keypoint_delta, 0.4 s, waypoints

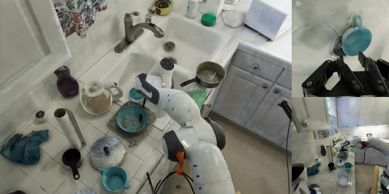R -5 1122 869, -30 91 28, -95 -31 1, 38. Camera 1215, 0 81 59, 100 0 0

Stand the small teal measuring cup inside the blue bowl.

R500555498497498500506501500
